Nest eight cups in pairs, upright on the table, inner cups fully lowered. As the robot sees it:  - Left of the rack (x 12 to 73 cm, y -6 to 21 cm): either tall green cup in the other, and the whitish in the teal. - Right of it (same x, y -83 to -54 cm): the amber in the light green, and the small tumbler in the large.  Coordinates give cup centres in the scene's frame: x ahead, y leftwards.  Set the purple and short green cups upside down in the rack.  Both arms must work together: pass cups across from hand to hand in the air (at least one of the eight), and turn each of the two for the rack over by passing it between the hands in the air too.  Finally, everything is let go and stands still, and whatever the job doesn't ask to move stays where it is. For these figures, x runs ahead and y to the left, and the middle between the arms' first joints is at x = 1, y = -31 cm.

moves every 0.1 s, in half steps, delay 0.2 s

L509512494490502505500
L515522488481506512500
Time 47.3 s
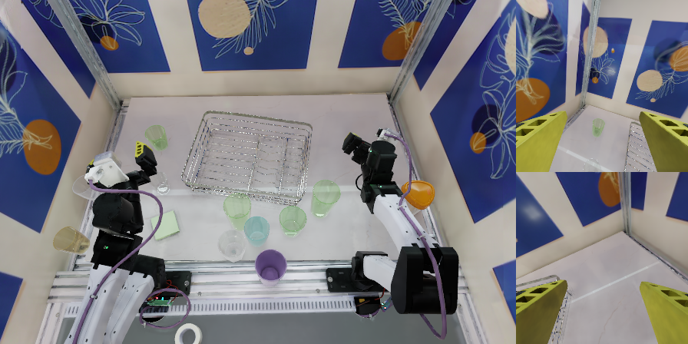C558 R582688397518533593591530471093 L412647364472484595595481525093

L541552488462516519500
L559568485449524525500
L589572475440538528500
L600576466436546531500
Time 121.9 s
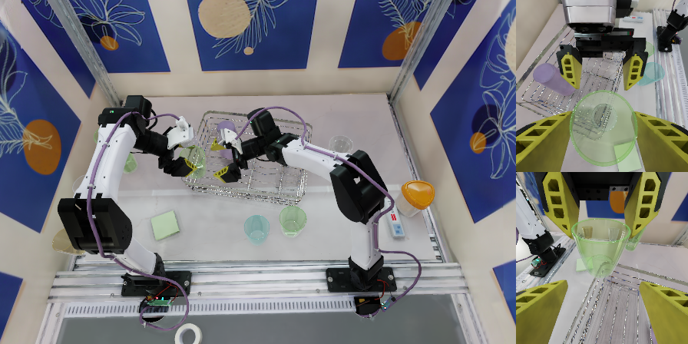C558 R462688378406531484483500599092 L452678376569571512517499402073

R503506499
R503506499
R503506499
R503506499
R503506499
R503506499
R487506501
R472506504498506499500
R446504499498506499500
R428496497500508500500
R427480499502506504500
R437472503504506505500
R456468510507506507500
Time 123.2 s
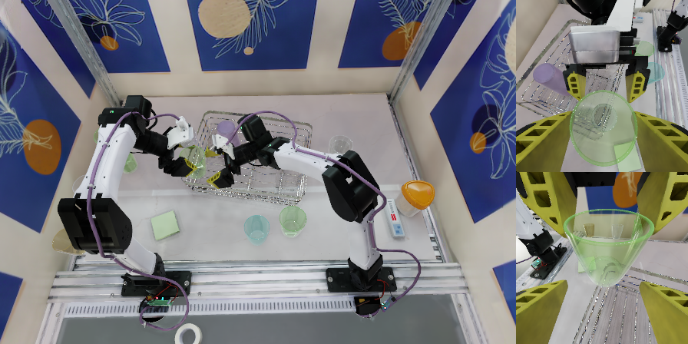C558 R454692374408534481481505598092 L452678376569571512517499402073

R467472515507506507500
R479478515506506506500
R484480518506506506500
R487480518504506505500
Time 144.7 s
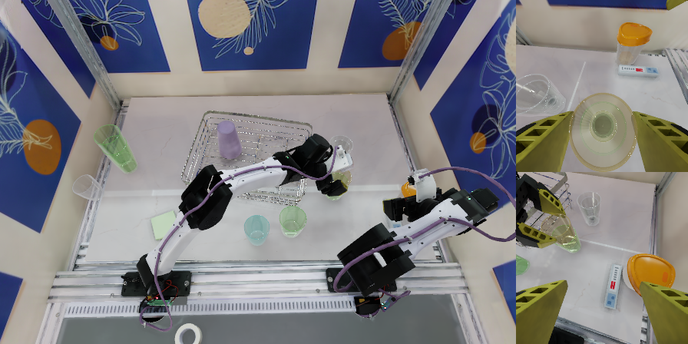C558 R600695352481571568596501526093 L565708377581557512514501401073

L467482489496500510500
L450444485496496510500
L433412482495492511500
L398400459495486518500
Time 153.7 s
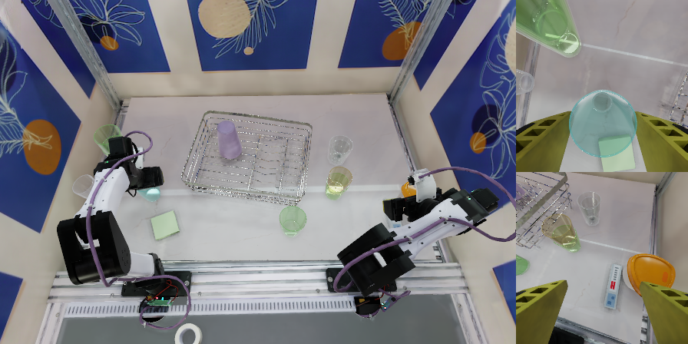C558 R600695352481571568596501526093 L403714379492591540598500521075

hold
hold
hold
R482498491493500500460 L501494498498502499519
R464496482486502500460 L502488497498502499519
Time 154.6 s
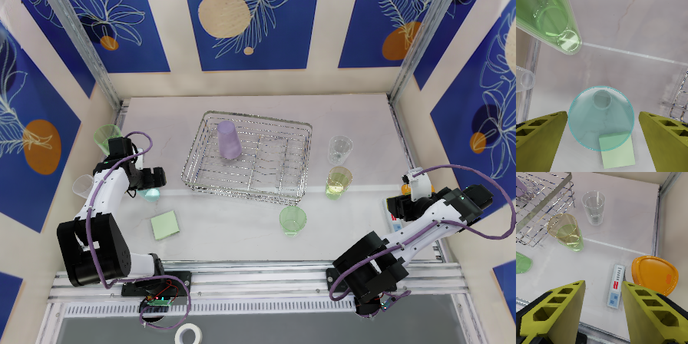C558 R594693351481573566596498529041 L403714377492592538598500521092

R408498473476504485500 L442398480512468510500
R426500479481510486500 L403408463522446514500
R442506487481518488500 L356438454526422519500
R451508500482520487500 L334460467529408521500
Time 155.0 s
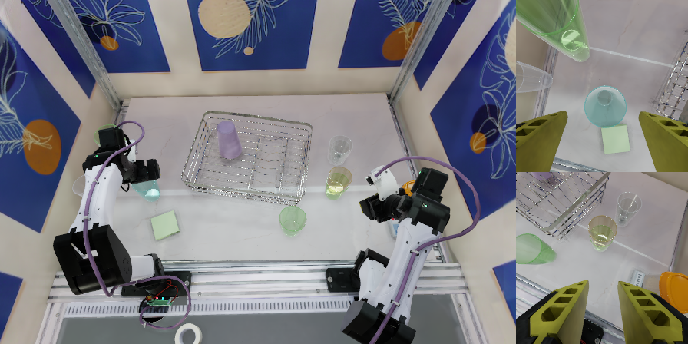C558 R570690347477580556588493546036 L397699375484589543595502531092

R447502509490520486500 L325486489534404521500
R439494518499518487500 L321502506540402523500
R407496520501508487500 L325510534542406524500
R377494519504500490500 L328514555543410525500
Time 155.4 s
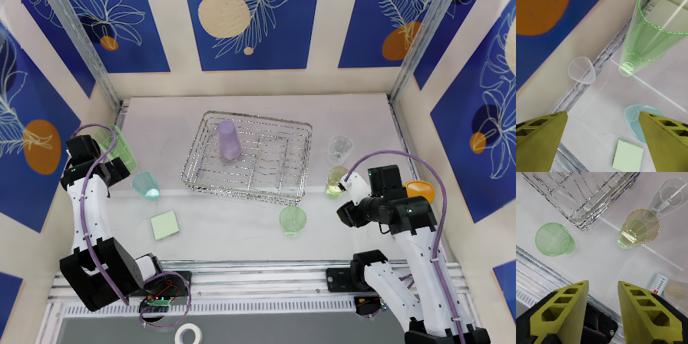C558 R555695342475589539582497557036 L373695369455580540570503571092

R351506515501492491500 L365528561534428521500
R337518511500486493500 L396532557527444517500
R358526508500486493500 L429520545519464514500
R379526504500486496500 L449512539512478510500
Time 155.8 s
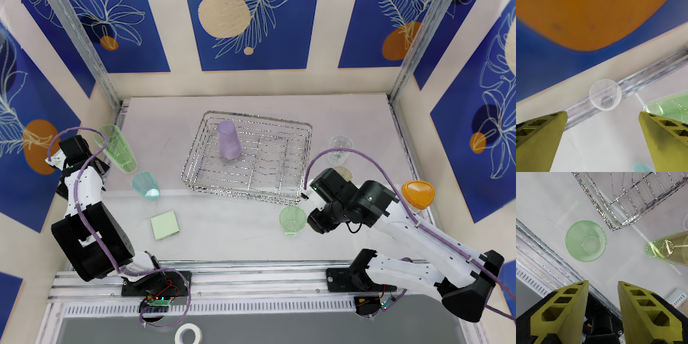C558 R536700338479594526571496570036 L356703373439574529543501590092

R420512511506492499500 L463494533511486509500
R442504513507496500500 L470486529511490509500
R463494517511500502500 L474482522509494508500
R475488517511502505500 L477486518507494507500
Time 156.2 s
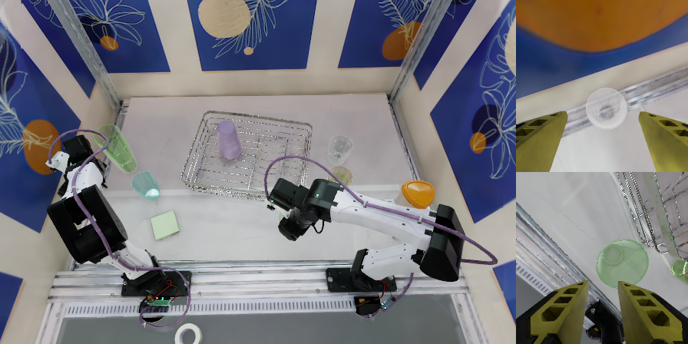C558 R520708335486598516562496578036 L351708376435572524534499594092

R481482519513504506500 L478486519507496507500
R483482520513504506500 L480486521507496507500
R483482520513504506500 L482488517506496506500
R483482520513504506500 L488494511
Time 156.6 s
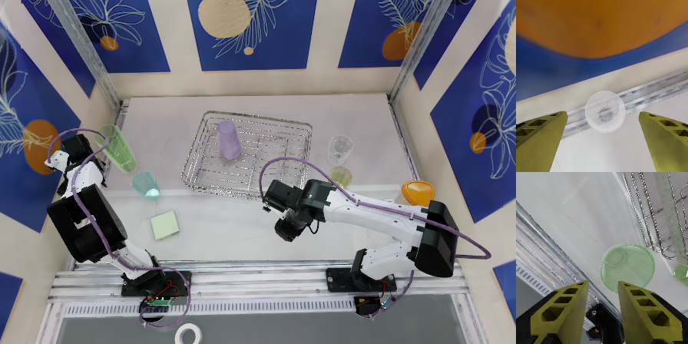C558 R518709335487598515562496579036 L350707378434571525533498594092

R487484518511504505500 L495498504
R493490515510504504500
R498496511506502502500
R501498506
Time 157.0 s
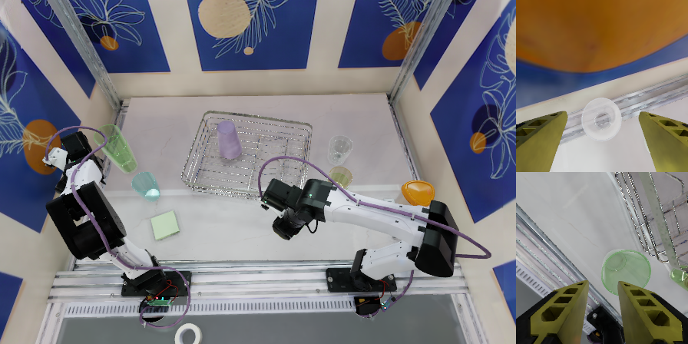C558 R516707337484597519563495578036 L348706379432569525531497595092

hold
hold
hold
hold
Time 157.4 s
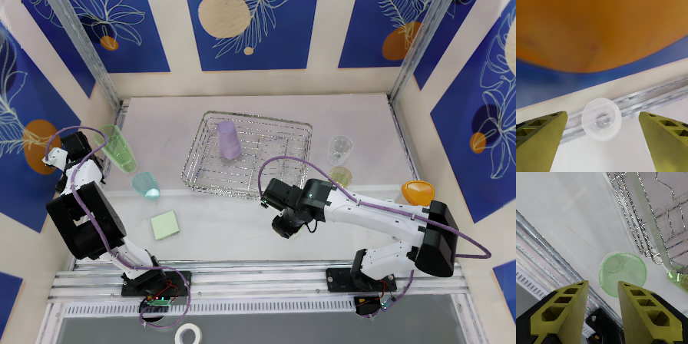C558 R516707338484596521563493577036 L348706379432569525531497595092

R491520504 L494522506503502499500
R480538509501500503500 L489542510507502500500
R482556510 L491562511507502500500
R492572505500500500500 L497578501506502499500
R506566499498500496500 L504574490500502496500
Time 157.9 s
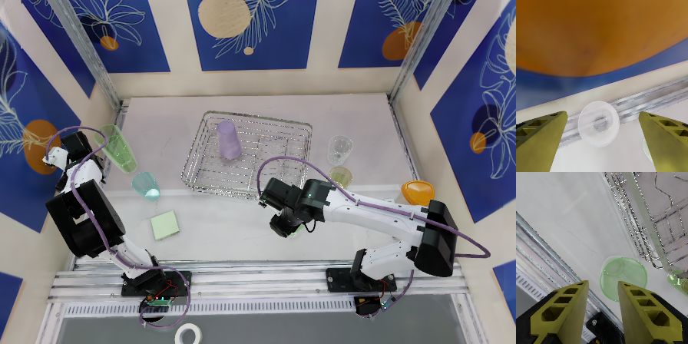C558 R513709339482596523563494577036 L346708381431567527531495595092

R513552494497500493500 L509560486499502494500
R509534496496500495500 L506536490
R509526496496500495500 L506526490
R510522495496500495500 L506524490
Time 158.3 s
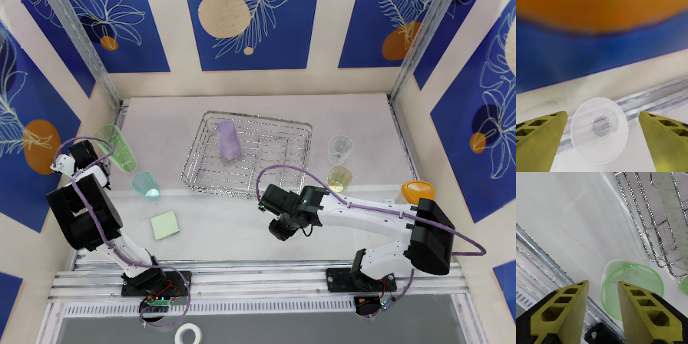C558 R514715339482596522563494577036 L347716380431567526531495595092

R513522494497500493500 L507526488497502493500
R513524494495500492500 L509528486497502493500
R512520496497500493500 L509528486495502492500
R507512497 L509526489497502493500
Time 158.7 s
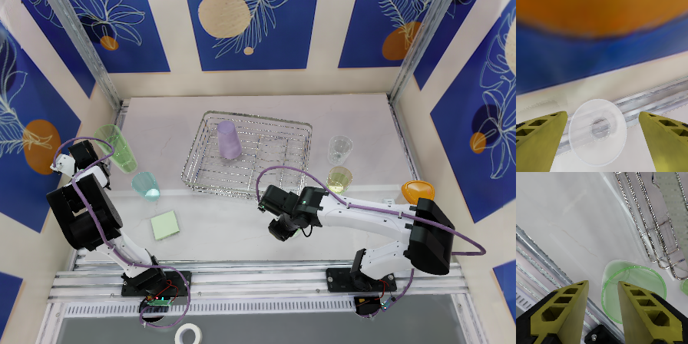C558 R514716338483596522563494577036 L346716381430567527531494595092

R504504498 L506516494
L505508496499502497460
L503502499500502500460
L500498500500500500460
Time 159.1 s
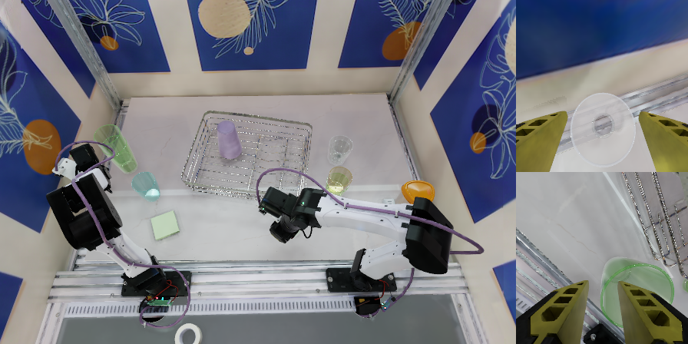C558 R515718338484597521563493577036 L347719379433569526531495595075

L500498500500500500460
L500498500500500500460
L500498500500500500460
L502490501
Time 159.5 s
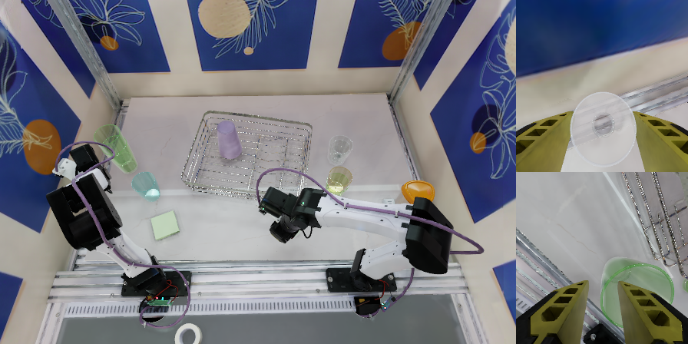C558 R515718338484597521563493577036 L347719379433569526531495595072

L503482499
L510472495498498499490
L519462488494496498490
L537430486490500496490
L549400486488504497490
L578374481491524499490
L600366468492540502490
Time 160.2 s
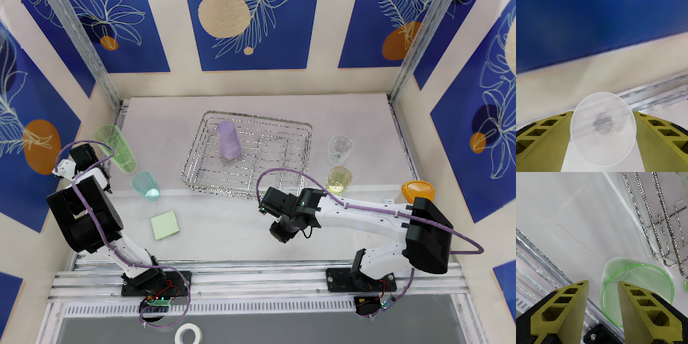C558 R515718338484597521563493577036 L350717377435572524531497595072

L631374450497566505490
L651388444499590509490
L667406456500606514490
L672414478503612518490
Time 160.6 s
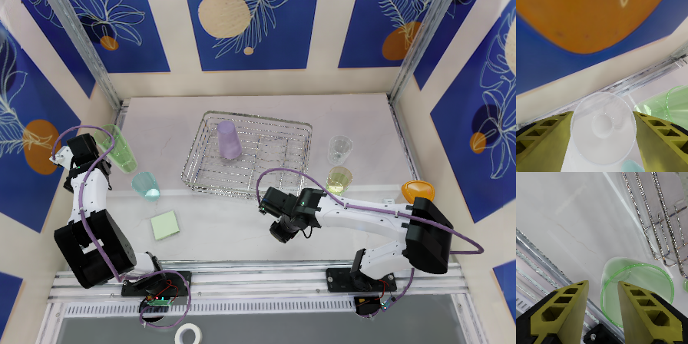C558 R515718338484597521563493577036 L364695374439569539549494587072

L668430525508612521490
L662446557511608524490
L630490568509586520490
L599520567509566515490
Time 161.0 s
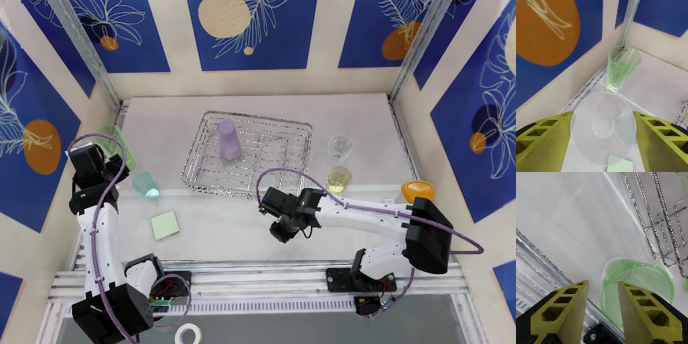C558 R515718338485596521563493577036 L390680373464559572588497547072

L556536542506538509490
L528534523504520505490
L516506512508510505490
L512484515510508506490
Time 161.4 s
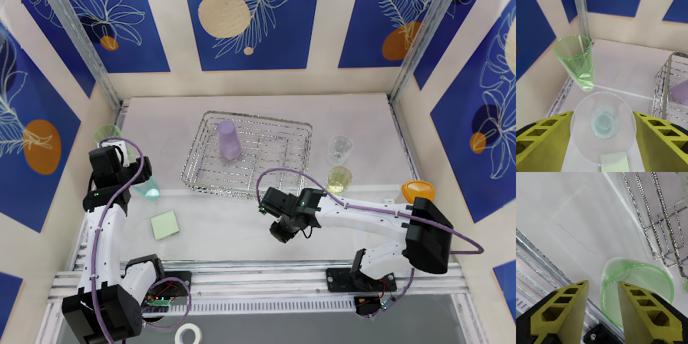C558 R515718338485596521563493577036 L401689378481562576597499525072

L512474515512508507490
L510472514512508507490
L509474513510508506490
L510476511510508506490
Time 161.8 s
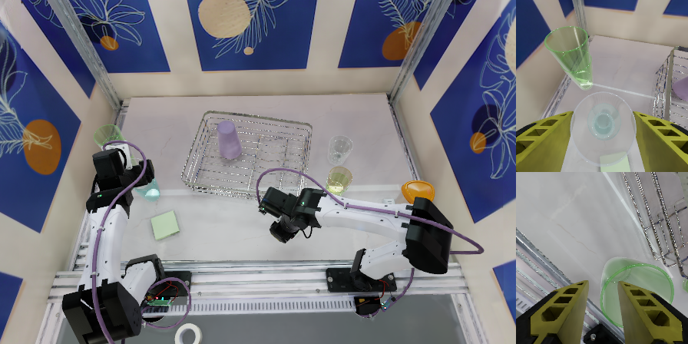C558 R515718338485596521563493577036 L402690378481562577597499524072

L506478509508506505490
L506480506508504503490
L503484502506502502490
L502488501
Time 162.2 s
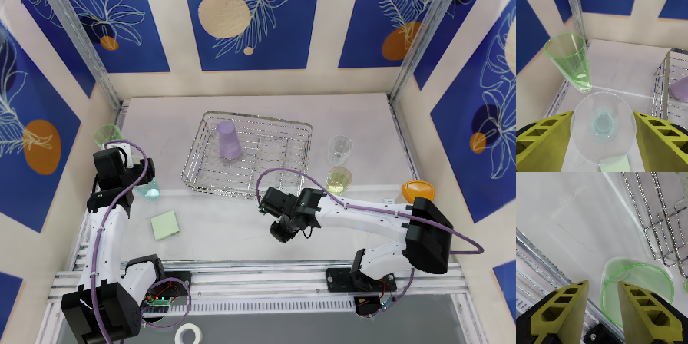C558 R515718338485596521563493577036 L402689379482560578598501522072

L502492501
hold
hold
hold
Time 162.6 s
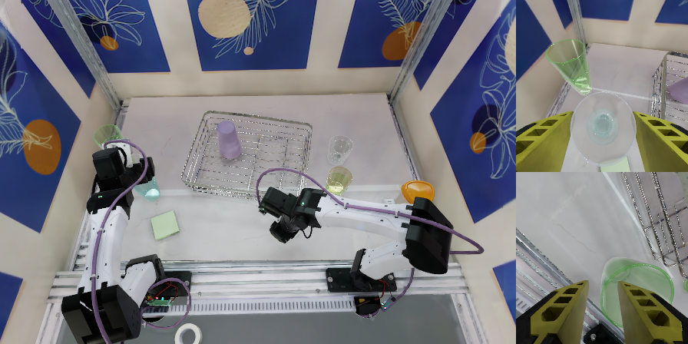C558 R515718338485596521563493577036 L403687380482558580598501521072

R500500500500500500464 L498506503503500499490
R500500500500500500464 L496514507506500502490
R500500500500500500486 L495540508
L496566507
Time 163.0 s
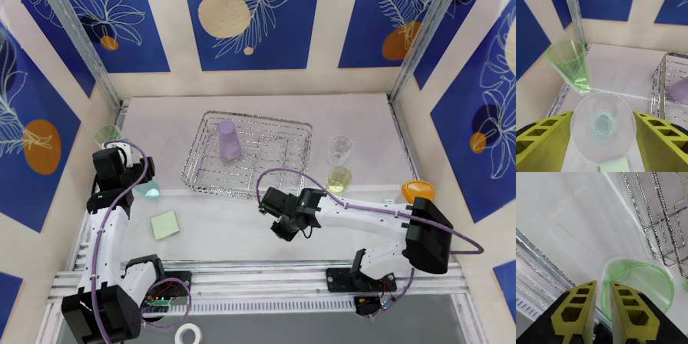C558 R515718338484596522563493577005 L403687380482556581598501521072

R503496499 L495580504
R504490498 L495582504
R510476492498502496496 L496568502500498500490
R516464486497502493496 L496554502
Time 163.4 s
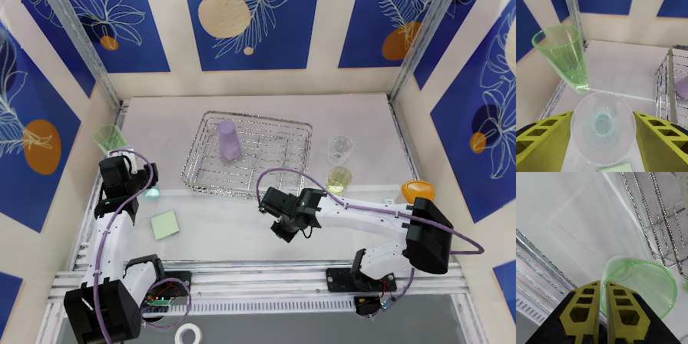C558 R515718338484596522563493577005 L403699380483556581598501521072

R512430477492502495496 L496534500500498500490
R508400472490504496496 L497530498498498499490
R482360477482508517496 L498528496
R466338479474512533496 L498524496494498498490
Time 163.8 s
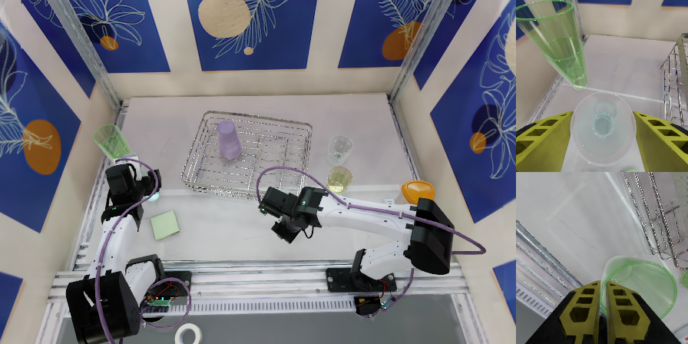C558 R515713336486597520563493577005 L403704380482556581598501521072

R443328504467520564496 L498522496494498498490
R429330531459526588496 L498522496494498498490
R435360547453534593496 L496522495494498498490
R430378551451532597496 L496522495494498498490
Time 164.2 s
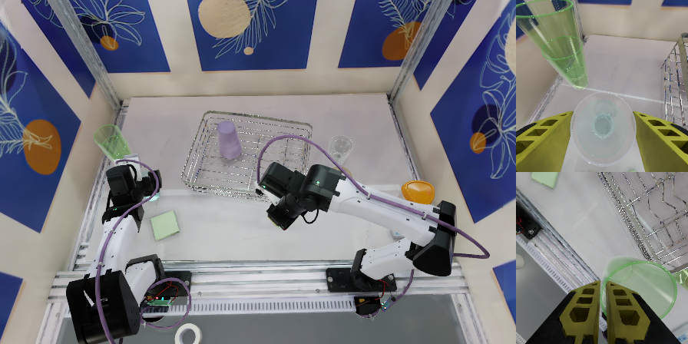C558 R508686339463592515570517569005 L403704380482555581598501521072

R422378557457530603496 L497514493494498498522
R418366567462532609496 L498502492496498500522
R426370569466530611496 L503494481493500496519
R433374569469530610496 L508492469488500493500
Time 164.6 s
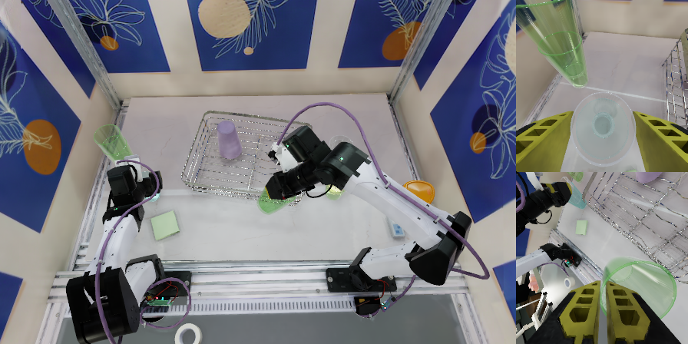C558 R503675348436576509570554546005 L403706380483557581598501521082

R439392568471526602496 L524470451485502483500
R444402566477524597496 L538446439483506475500
R451418563482522585496 L576414444480514445500
R458428559486524579496 L608404448473522415500
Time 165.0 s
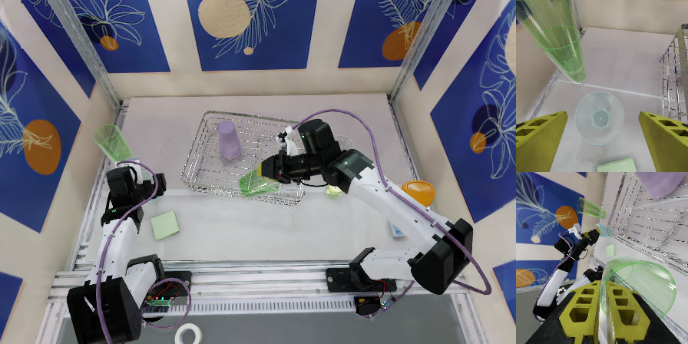C558 R495669358413546516548586517005 L405704376486560579598499519092

R467430548492518568496 L629406456471528396500
R474436541499514558496 L639410460470532389500
R483448532504510543496 L640426465470536389500
R489462521506506528496 L636426472475536390500
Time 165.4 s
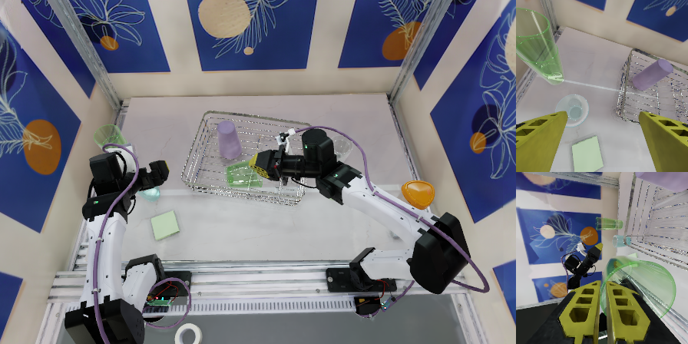C558 R490669365405522524523597498005 L418685374515561578595468507092

R491466514509502520496 L630428473478536392500
R492470509512500515496 L629422472483536392500
R492472509511498512496 L624422472488538398500
R493476507512498510496 L620434471488540403500
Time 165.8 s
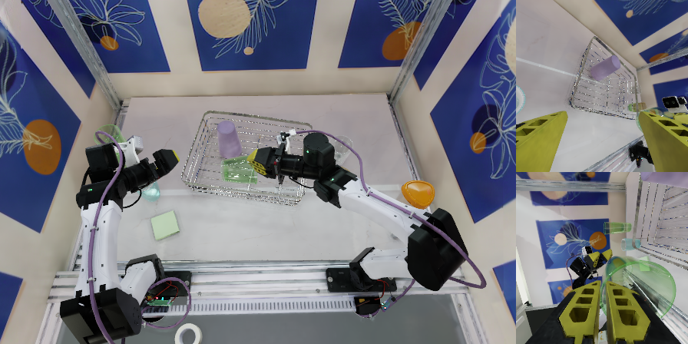C558 R489667367405514527512599494005 L435676373555550568569427498092

R493476507512498510496 L600458476486536418500
R493476507514498509496 L583468484485530429500
R494478506512498507496 L564476488489524443500
R496480502510498506496 L554482489490518451500
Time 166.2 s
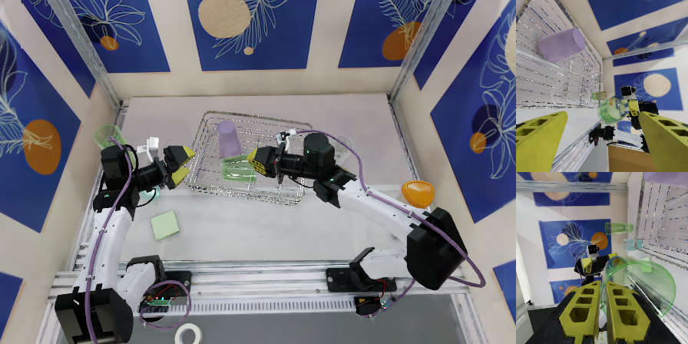C558 R489667367405512528511599495005 L452672370581523554530405495092

R499482502508498505496 L539484491494514461500
R500486500505498503496 L531482491496510469500
R500492500 L520486494497508479500
L516496493496506488500
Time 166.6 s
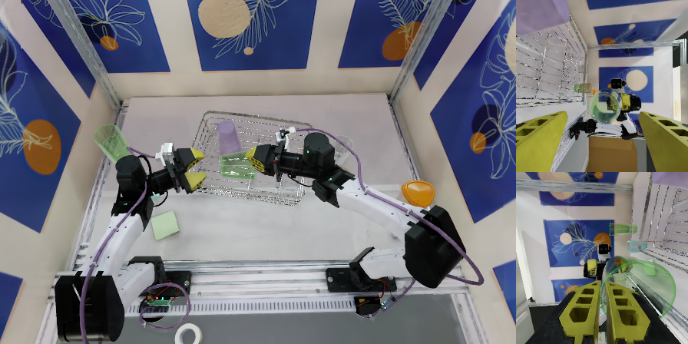C558 R488664368404508528508600498005 L461674369589505545506400499092

L508502495494502494500
L504506498493502496500
L503506499492500497500
L501508498492500497500
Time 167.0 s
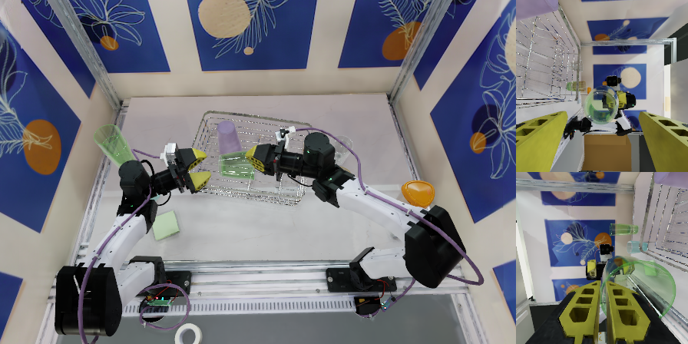C558 R488664368404508528508600499005 L463672368590501543502400498092

L501510498489500498500
L501510498489500498500
L503508499491500499500
L503508499493500500500
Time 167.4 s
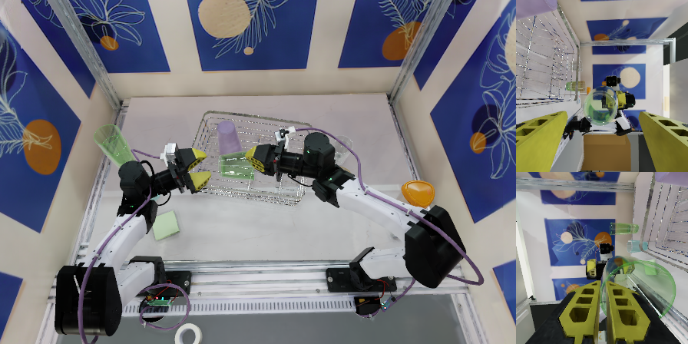C558 R488664368404508527508600499005 L463672368590500543501400498092

L500508500
L499506502
L499504502
R500504500
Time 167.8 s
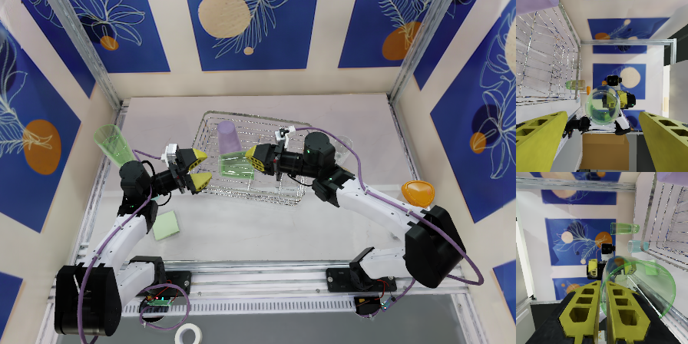C558 R488664368404507527507600499005 L463673368591501542501400500092

R500506500
R500506500
R502504501
L499496502
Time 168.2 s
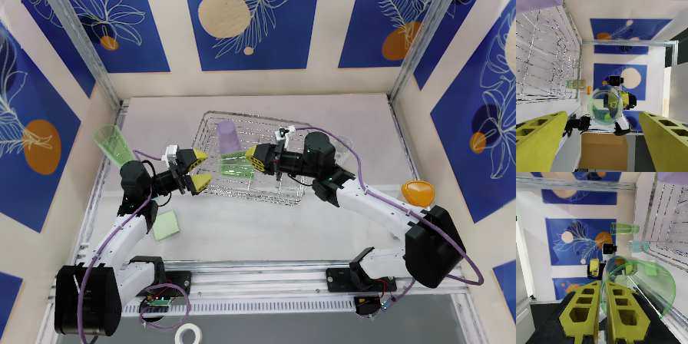C558 R488663368404507527507600499005 L463674368591502542501400502092

L500496500
L500496500
L500496500
L500496500
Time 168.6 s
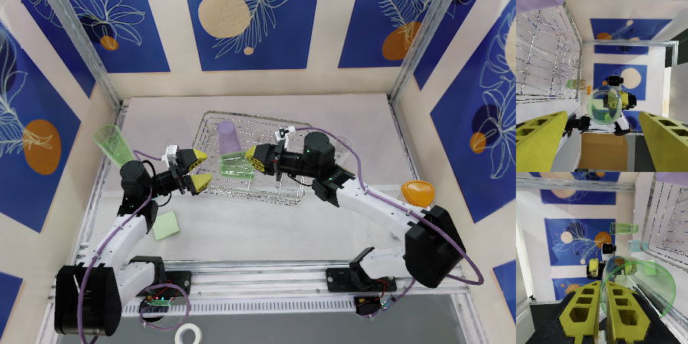C558 R488664368404508527508600499005 L463674368591502542501400502092

L509492513503494499500
L517486525506490499500
L543484529506488499500
L562480532507488497500
L569476522508490498500
L563476513511492497500
